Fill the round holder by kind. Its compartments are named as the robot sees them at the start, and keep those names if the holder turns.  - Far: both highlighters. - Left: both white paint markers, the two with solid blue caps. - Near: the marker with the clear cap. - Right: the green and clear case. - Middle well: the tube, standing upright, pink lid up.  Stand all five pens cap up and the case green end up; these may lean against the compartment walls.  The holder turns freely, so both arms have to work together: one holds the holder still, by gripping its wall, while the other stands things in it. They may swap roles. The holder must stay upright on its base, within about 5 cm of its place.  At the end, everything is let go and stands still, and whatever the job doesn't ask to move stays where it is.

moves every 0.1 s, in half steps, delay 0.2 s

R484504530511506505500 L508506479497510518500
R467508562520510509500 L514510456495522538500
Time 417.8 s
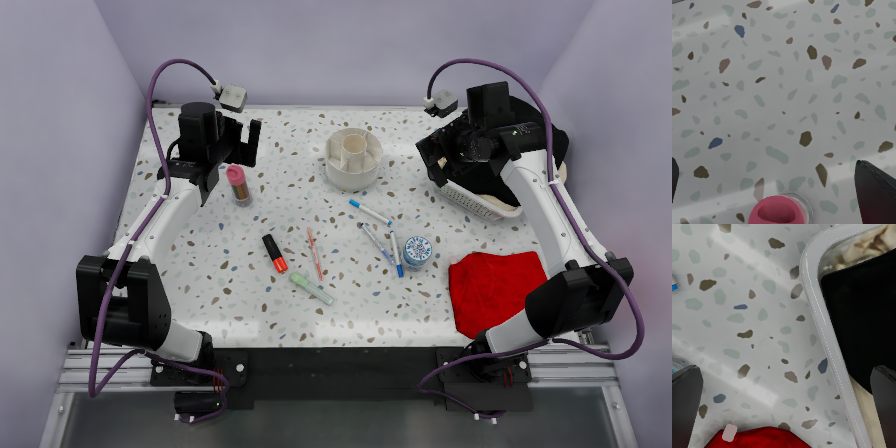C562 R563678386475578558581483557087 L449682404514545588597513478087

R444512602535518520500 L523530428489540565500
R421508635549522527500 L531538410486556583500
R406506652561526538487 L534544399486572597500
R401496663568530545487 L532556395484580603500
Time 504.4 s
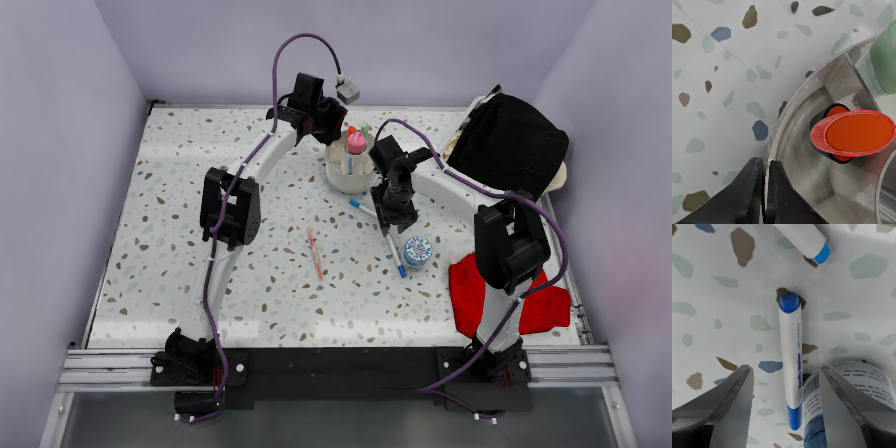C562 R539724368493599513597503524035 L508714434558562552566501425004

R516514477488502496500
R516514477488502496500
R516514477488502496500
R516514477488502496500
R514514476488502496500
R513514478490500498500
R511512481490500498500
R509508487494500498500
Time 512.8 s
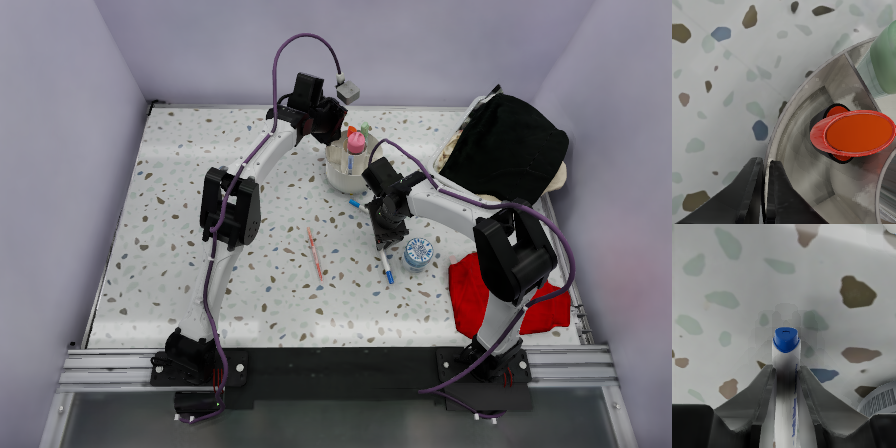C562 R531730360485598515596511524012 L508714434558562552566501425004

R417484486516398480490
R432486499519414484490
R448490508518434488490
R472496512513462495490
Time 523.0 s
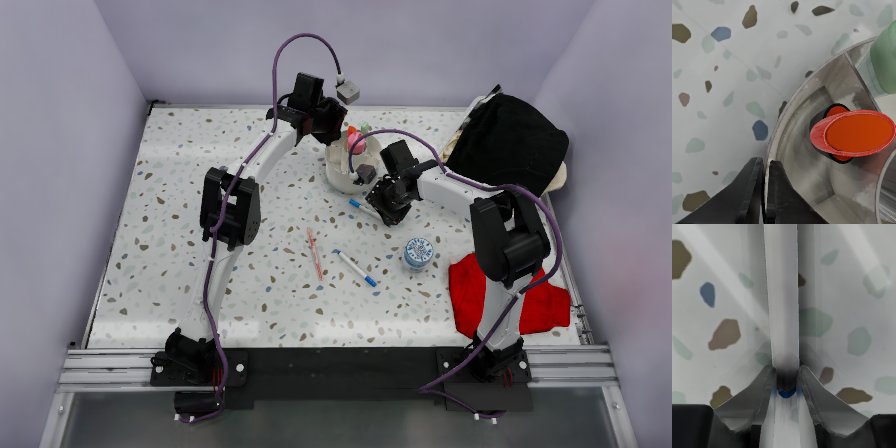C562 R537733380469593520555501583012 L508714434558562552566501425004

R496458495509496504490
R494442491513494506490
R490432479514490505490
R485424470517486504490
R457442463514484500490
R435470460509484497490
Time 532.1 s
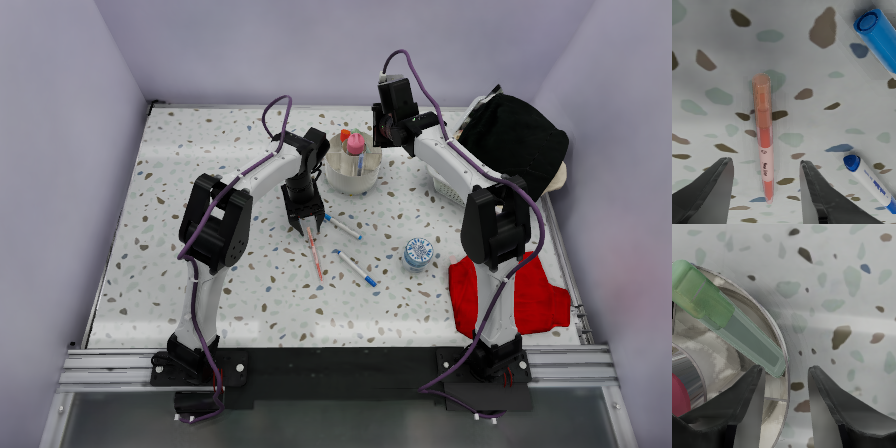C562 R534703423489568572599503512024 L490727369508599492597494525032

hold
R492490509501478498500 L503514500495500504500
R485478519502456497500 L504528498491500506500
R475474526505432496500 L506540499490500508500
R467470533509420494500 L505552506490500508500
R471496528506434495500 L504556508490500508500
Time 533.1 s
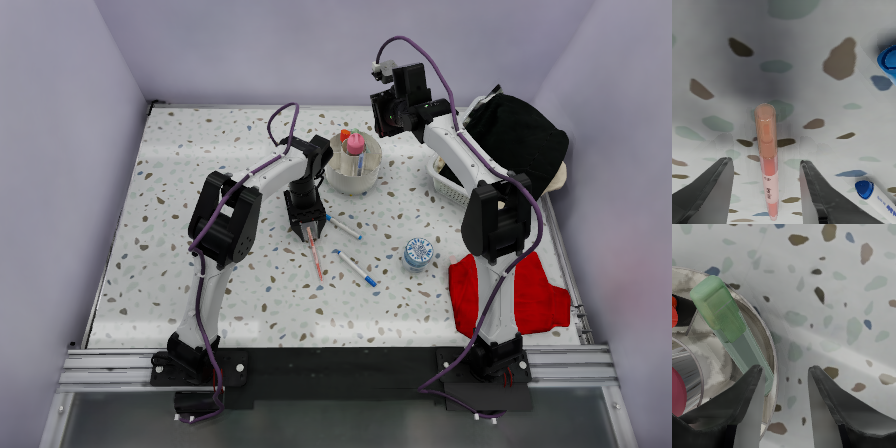C562 R532699428468567567590499544024 L490734367504599486597500524032

R489514505499496502500 L496532502495498504500
R491512503 L498524503496498502467
R492512504 L500520507496498502467
R492512504 L500520507496498502479
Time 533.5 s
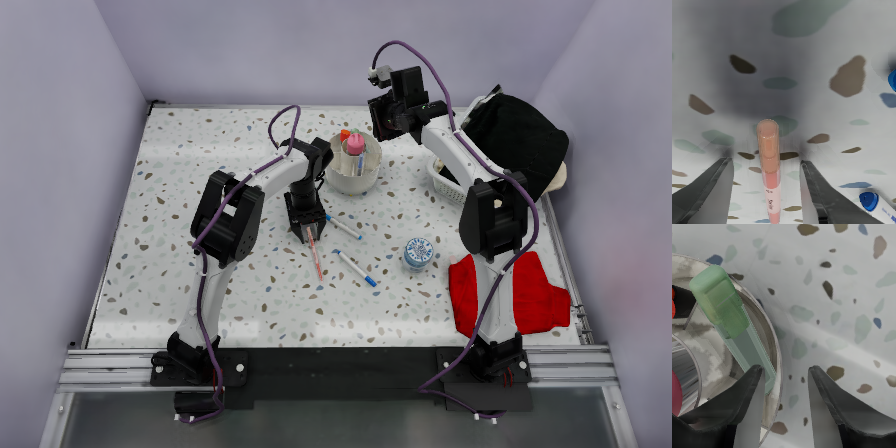C562 R531702428467569565589499546024 L489735367503599484597501524027

R492512504 L500520507498498503492
R492510504 L500504510502498501492
R492510504 L502490514506498499492
R492506504 L505468518512500494492
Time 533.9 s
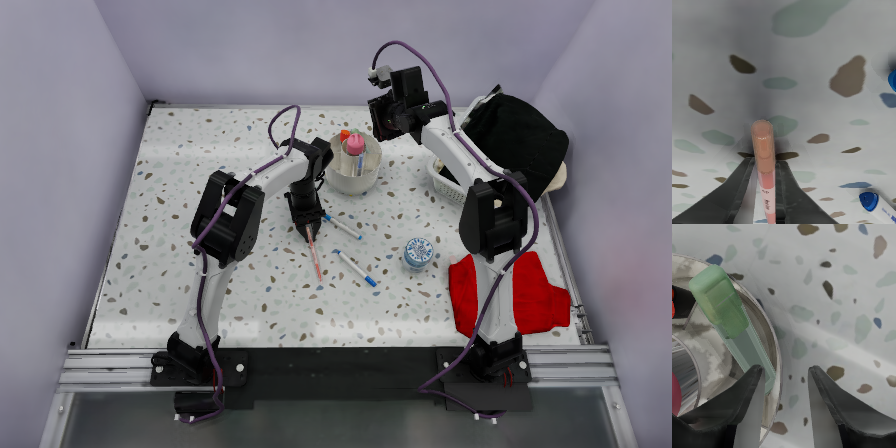C562 R531702428467569565589499546024 L489735367503599484597501524009

R494498505 L506444523520500489492
R497492505 L506410536535506481492
R498490506 L507386549548510473492
R498492503 L511372578570528466492
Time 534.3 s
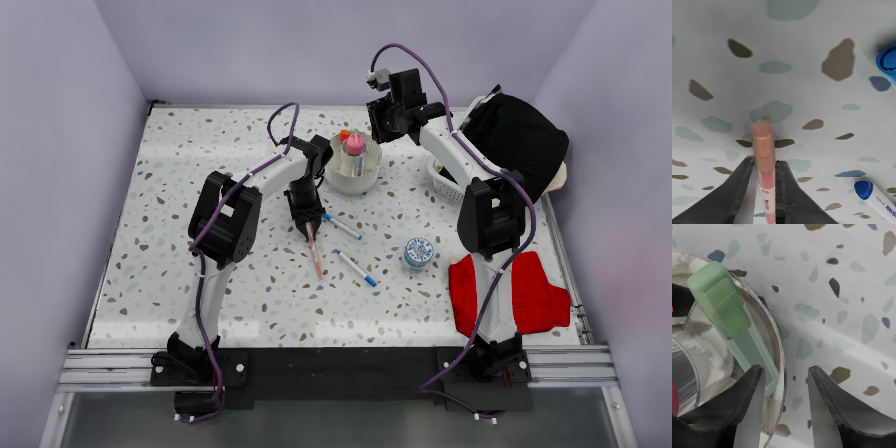C562 R531704428466570563588500547024 L490731368505599488597498524009

R499492502 L517368609589544460492
R499494502 L518366632603552464492
R502494501 L516364645611554470492
R502494501 L521356651616552476492
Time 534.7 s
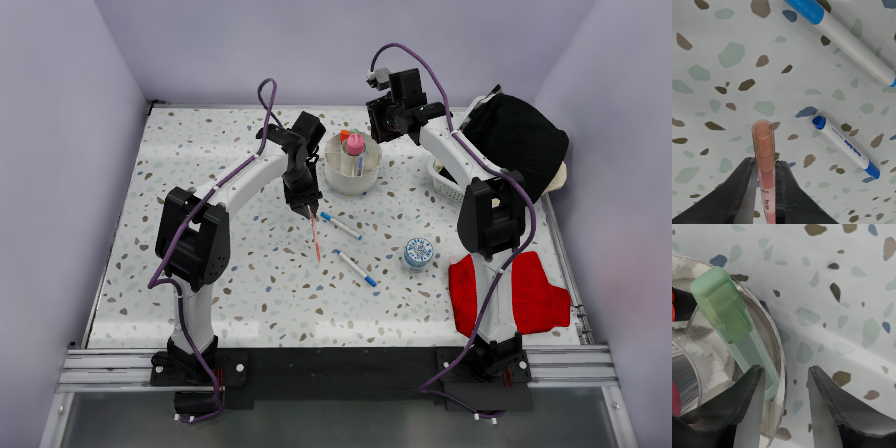C562 R530704428465569564588501548024 L491711374520596517597478508009

R502494501 L525348649622550482492
R500494500 L527340650626544488492
R500496500 L526332648629538490492
R500494500 L533348652624528489492
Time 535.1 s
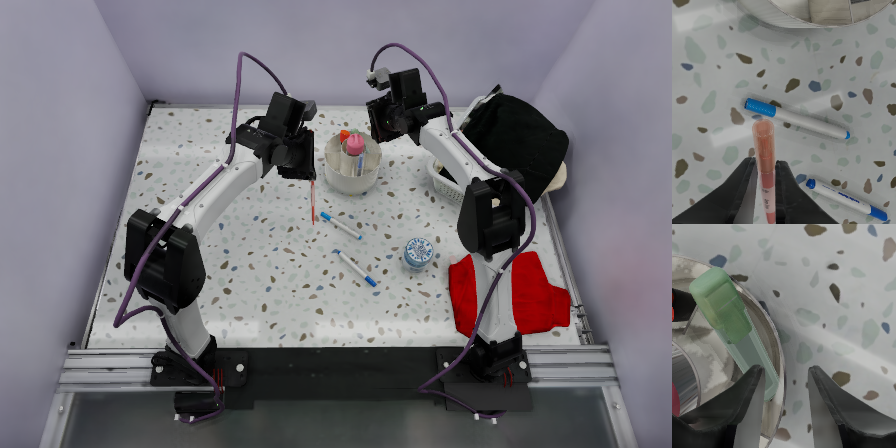C562 R530704428465569564588500548024 L492692390537576553593473474009

R502494501 L537364653621522487492
R502496501 L546376637613514478492
L551386619605510471492
L544428591580506473492
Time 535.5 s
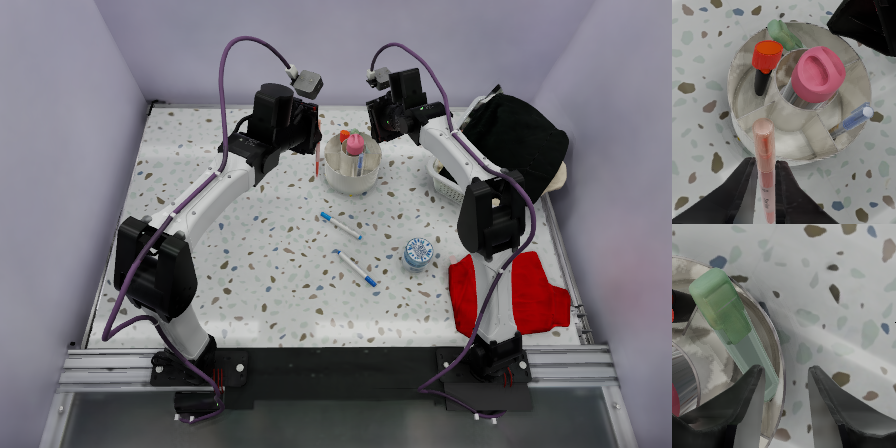C562 R530703428465569564588500548024 L496676407548541577587489452009

L534456567559504475492
L516480543539502483492
L504496529525502488492
L501500520516502494492
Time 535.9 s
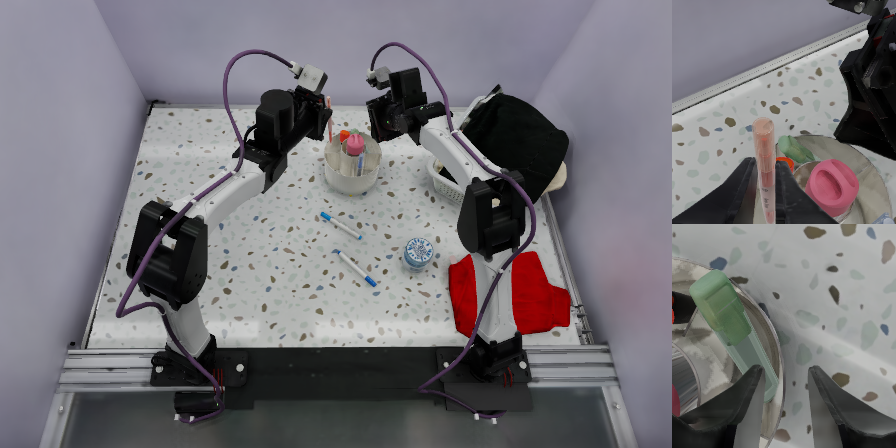C562 R530703429465568564588500548024 L501672418552513584585495448009

L502504518509502497492
L505500518509502497492
L505500518509502497492
L502500518509502497492
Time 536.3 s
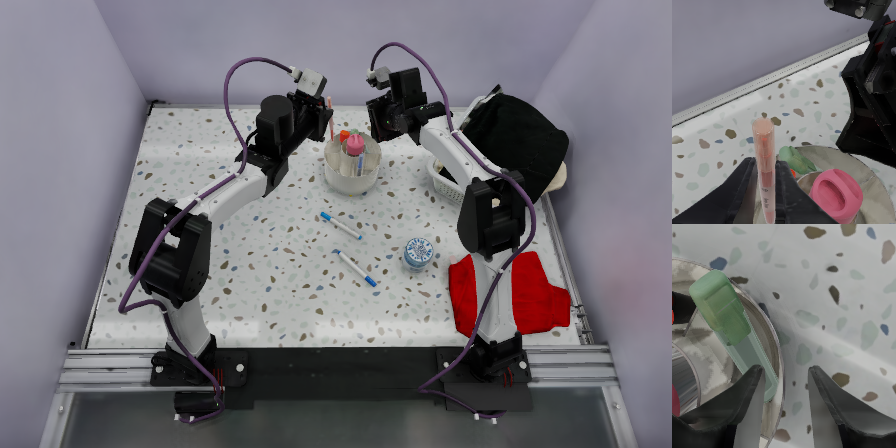C562 R530703429465568564588500548024 L501672419552510585585496448009

L502500518509502497492
L502500518509502497492
L504498515508502499492
L501490513509502497492
L499480509509500497492
L497476508509500497492
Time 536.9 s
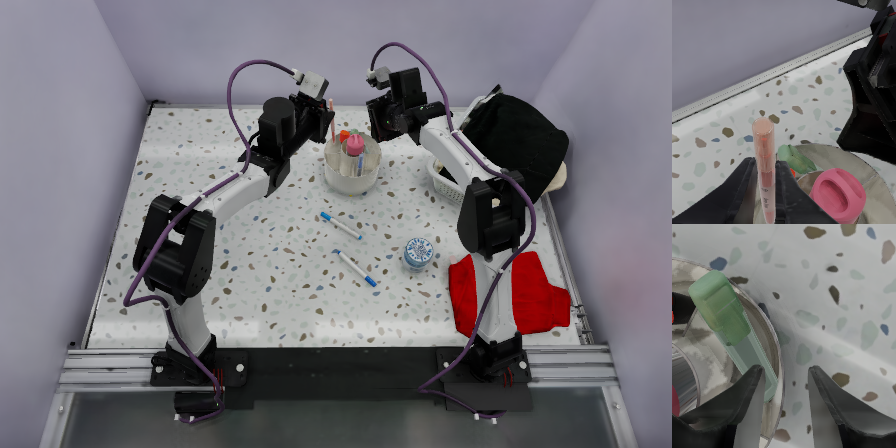C562 R530703429465568564588500548024 L502675420553510584585496447009

L498482503
L499490502
L500496500
hold
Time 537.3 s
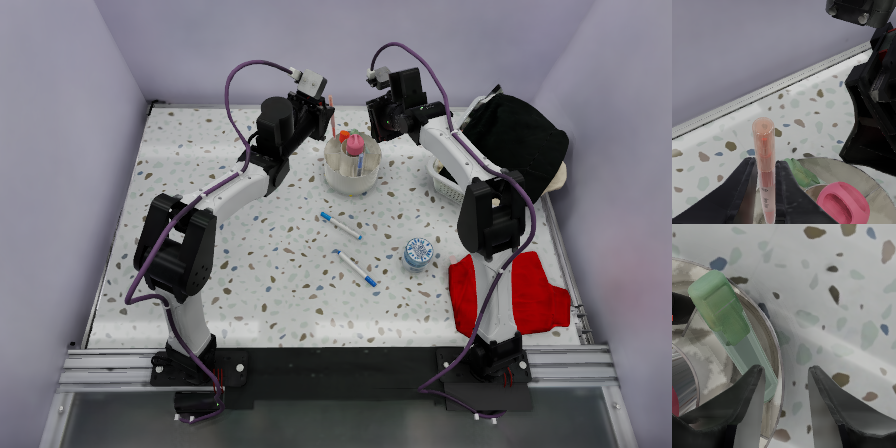C562 R530703429465568564588500548024 L502673421554506584584496447009

hold
R497520498497498498500
R495538494492498497500
R493548495491498496500
R494558498489498495500
R496564499488500496500
R497566500488500496500
R497552500491500496500
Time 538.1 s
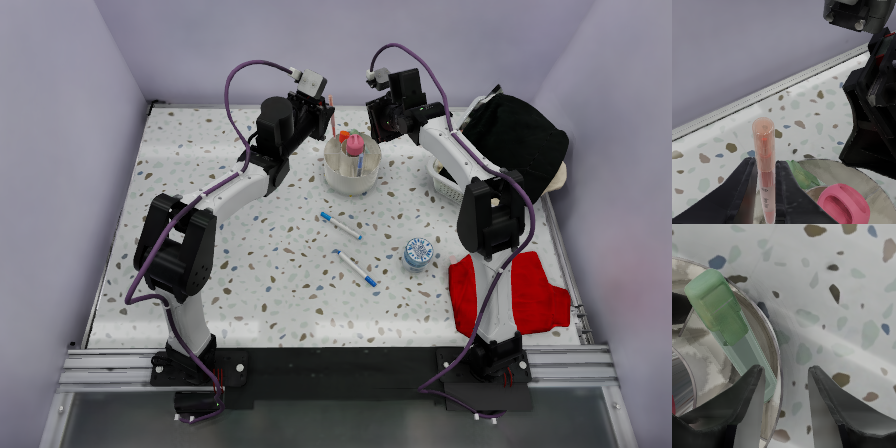C562 R530705429465569563588500548024 L502673421554506584584497446009

R498540499492500497500
R498530499494500498500
R500526497
R498526499
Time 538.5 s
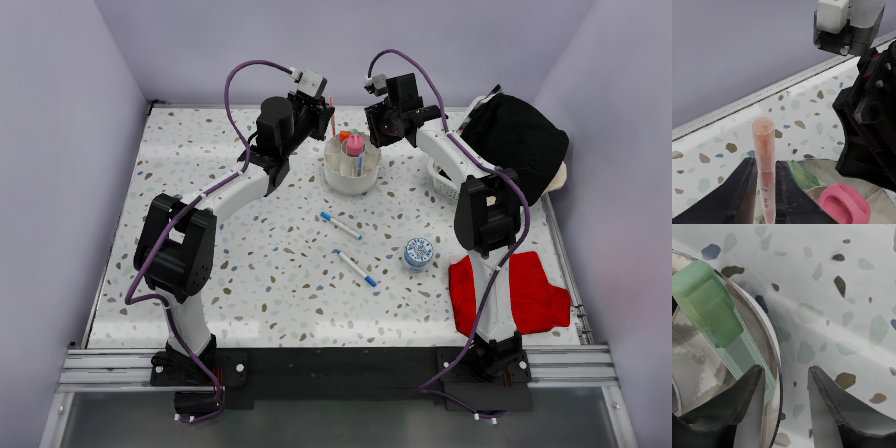C562 R530709429466571561588501548024 L502673421554506584584497446009

R498526499
R498526499
R498526499
R498524499
R498516499
R498506499
hold
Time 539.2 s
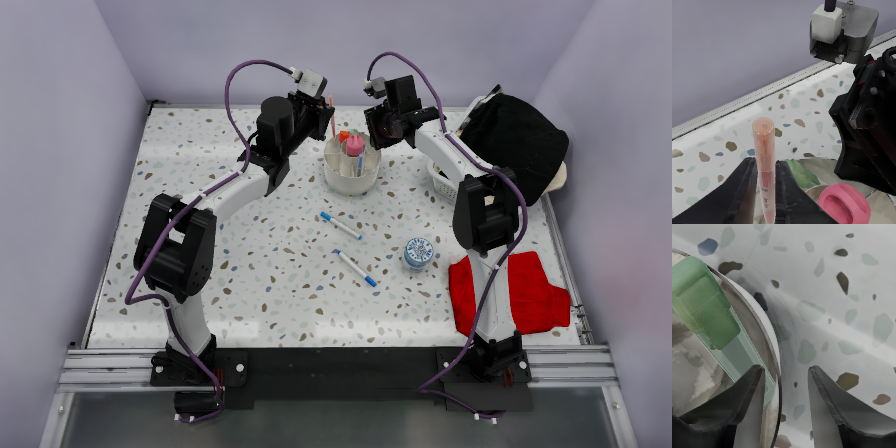C562 R530712428467573560588501548024 L502673421554506584584497446009

R498494499
R498494499
R498494499
R498494499
R498494499
R498494499
R498494499
R498496499
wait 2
R493498495500500500477
R489498492500500500476
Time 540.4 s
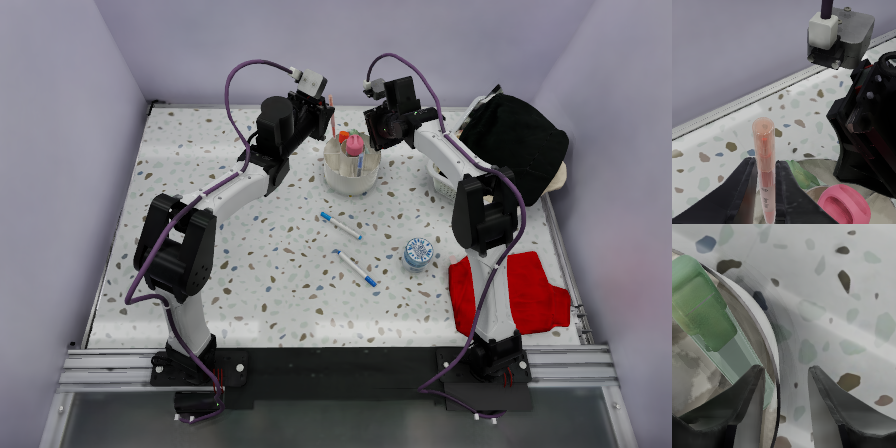C562 R530713428467573559588501548024 L502673421554506584584497446009

R492498494500500500486
R500498497
hold
hold
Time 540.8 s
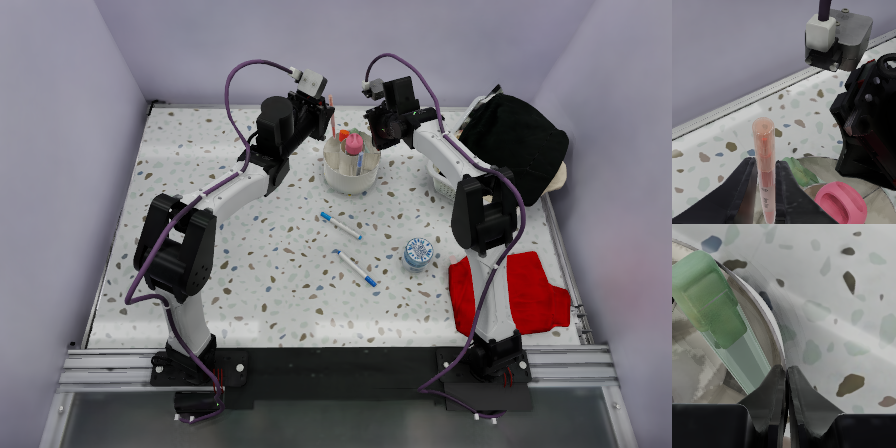C562 R530713428466573559587501549003 L502673421554506584584497446009

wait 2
L497522505499498502492
L492546509498498503492
L496568509
L500590510500498503492
L501614508
L503624507499498502492
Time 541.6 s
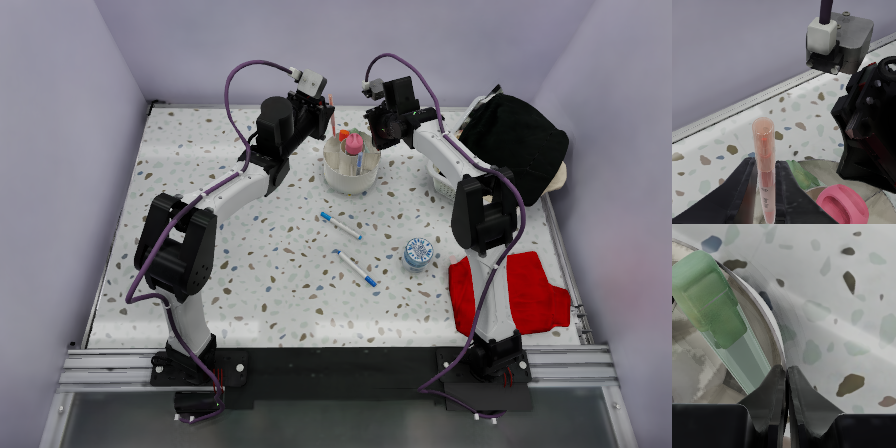C562 R530713428466573559587501549003 L502673421554505584584497446009

L498610503
L494590501
L488570496
L484558491503500500492
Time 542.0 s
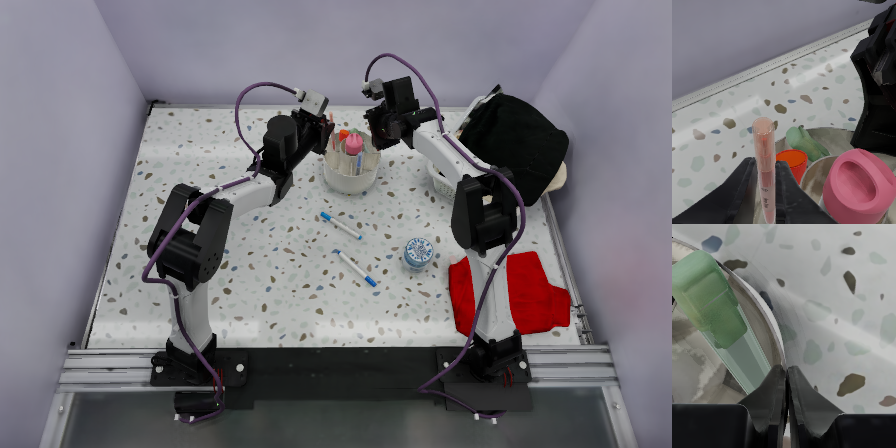C562 R530713428466573559588501548003 L502689422553508584585497447009

L480546486
L479538485498500503492
L483536486
L490532486
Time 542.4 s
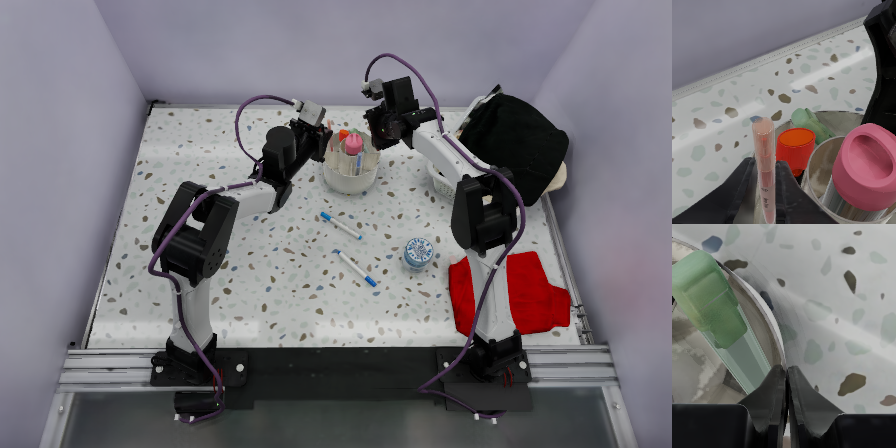C562 R529713428467573559588501548003 L501694422553506585585497448009

L495528487496502502492
L498524489
L497522491
L497524491
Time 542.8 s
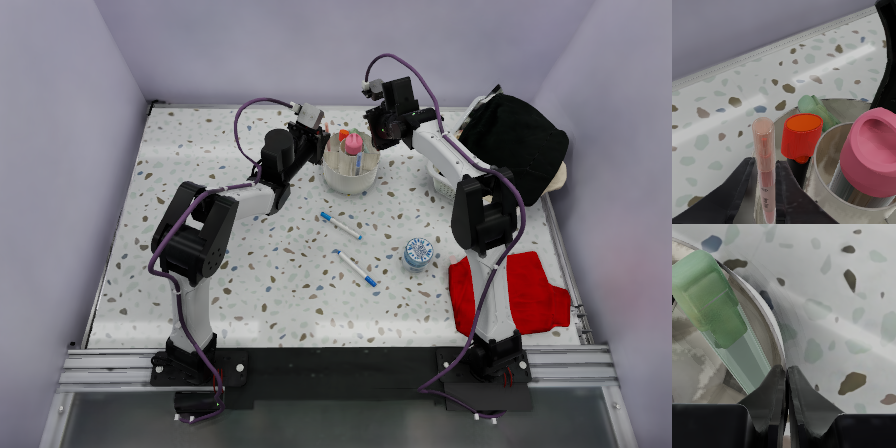C562 R529713428467573559588501548003 L500696421552507585585497448009

L497524491
L498524489
L499522492
L499516494
L501506498
hold
L500506500
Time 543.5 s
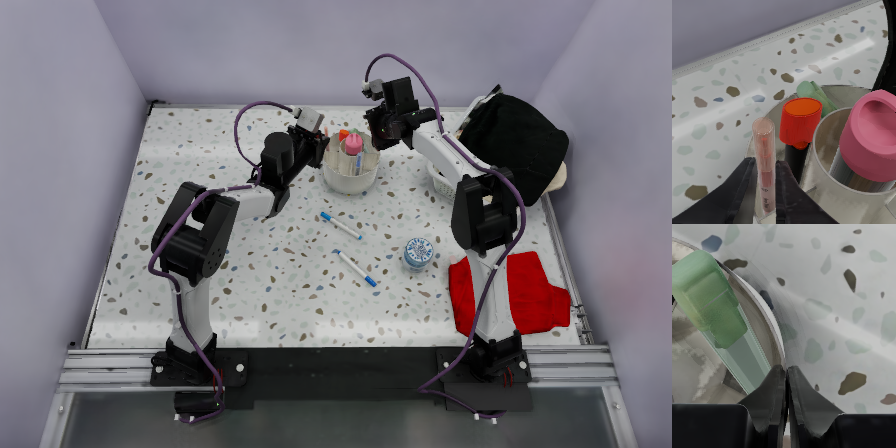C562 R529713428467573559588501548003 L499698420552509585585497448009

L500508500
L500508500
L500508500
L499508502
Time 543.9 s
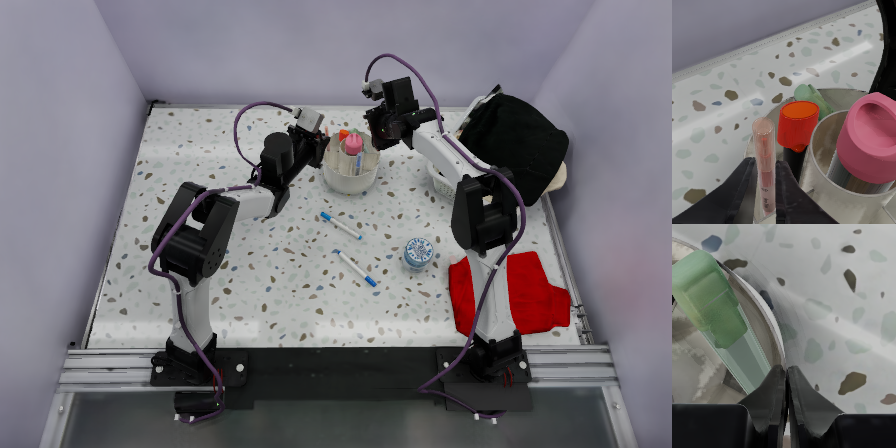C562 R529713428467573559588501548003 L500698420553508584585497447009

L497506500
L500504500
hold
hold
hold
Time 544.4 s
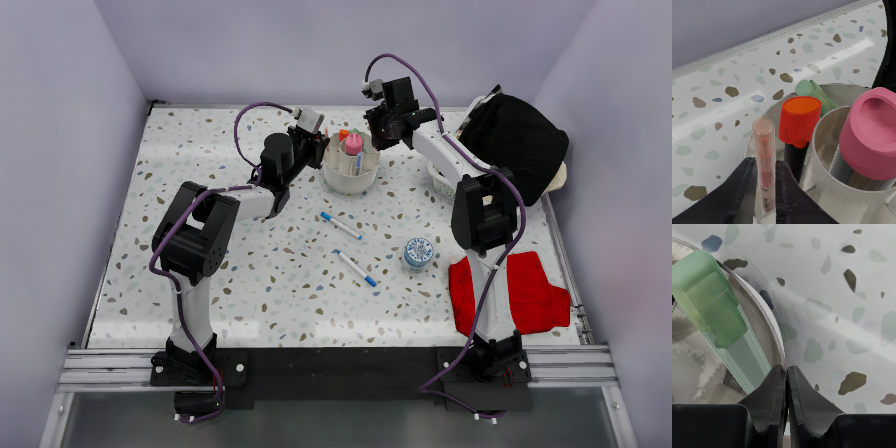C562 R529713428467573559588501548003 L499698420553508585585497447009

L500500500500500500520
L500500500500500500519
L500500500500500500517
hold
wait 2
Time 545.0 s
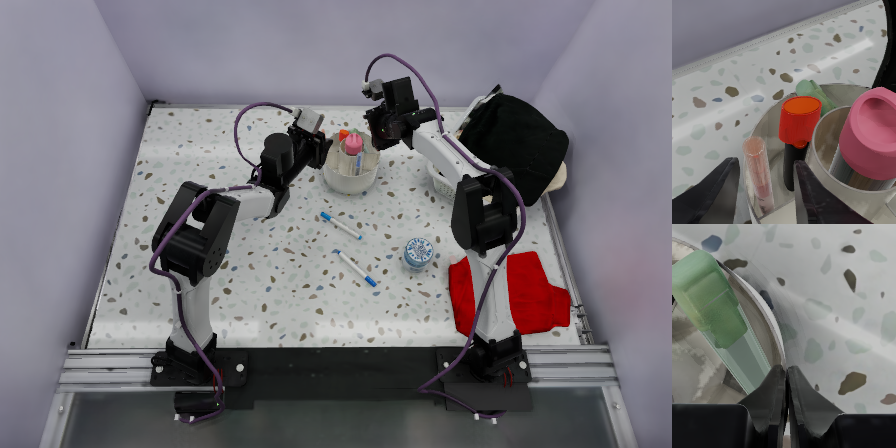C562 R529713428467573559588501548003 L499698420553508585585497447027

hold
L497478498504500498500
L495458497507500497500
L490442490511498495500
L486426485512498494500
L480418476507498493500
L478416472501498491500
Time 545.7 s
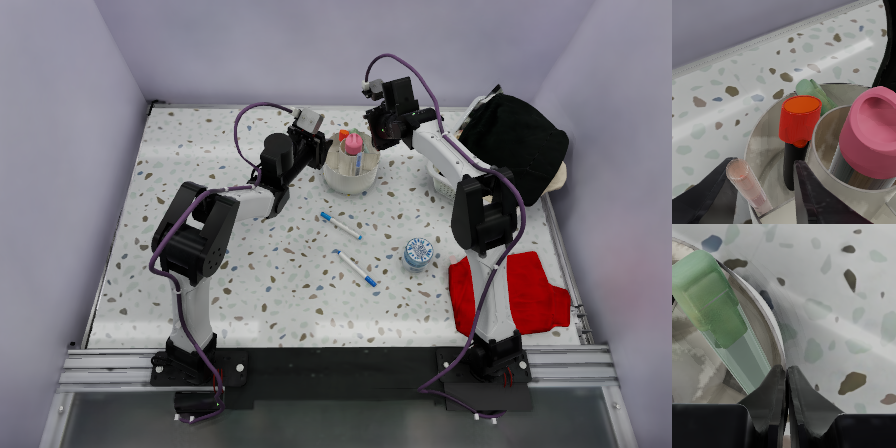C562 R529713428467573559588501548003 L499698420553508585585497447027

L481438472482500487500
L486472471461500485500
L490520462428498481500
L493548451403496479500
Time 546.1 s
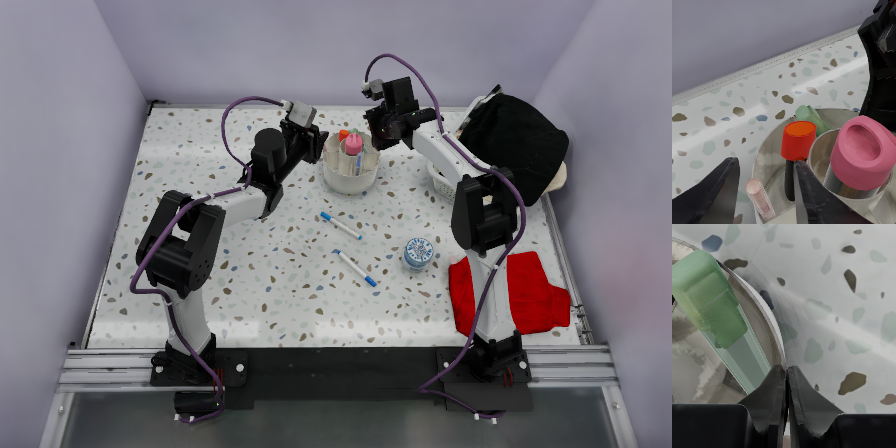C562 R529713428467573559588501548003 L496688417552505585585495448027

L500566437385488473500
L505578423373482472500
L514574410370476473500
L520568402371470476500
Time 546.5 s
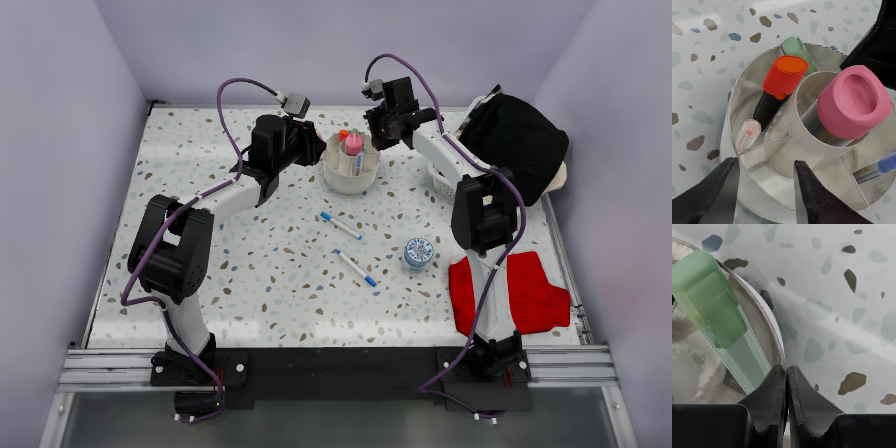C562 R529713428467573559588501548003 L496696412552534578585469457027

L522570398371462479506
L518570393371454483506
L519564389372446489506
L522556388375440494500
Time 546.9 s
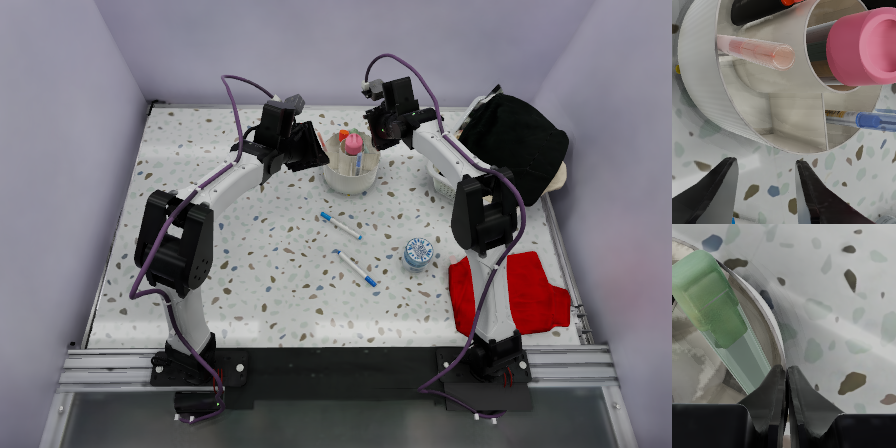C562 R529713428467573559588501548003 L497704404548566558583445493030

L518552391380432504500
L513552390384426512500
L509552396392426522500
L504552400400428528500
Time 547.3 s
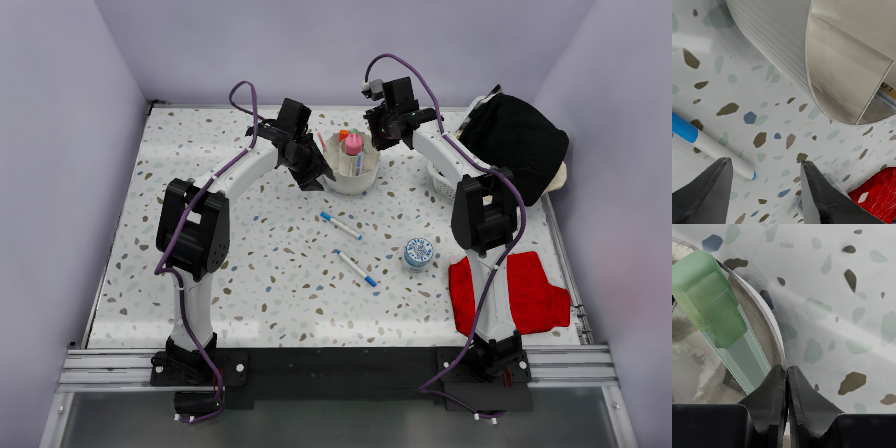C562 R529713428467573559588501548003 L501713393540587529576451543033

L502550423422444528500
L500548441440460527500
L499534463462478520500
L498520479479492512500
